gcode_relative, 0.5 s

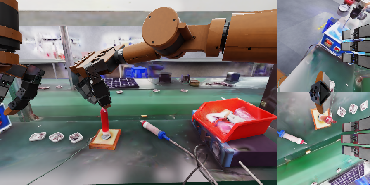R 504 125 173, 5 -35 -93, -98 -20 2, 69, tips -131 -47 136, -172 -125 132, -147 -153 129, -123 -179 116. L 440 435 177, -47 14 -87, 0 99 16, 68, tips -131 55 133, -162 133 129, -137 160 128, -111 184 116. Base. Camera 72 1 364, 94 0 -35, 0 -100 0

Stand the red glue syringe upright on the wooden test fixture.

T1 G91 G1 X0.3 Y-0.5 Z30.8 A0.2 B0.2 C-0.1 S68.3
T2 G91 G1 X0.0 Y0.0 Z0.0 A0.0 B0.0 C0.0 S67.9
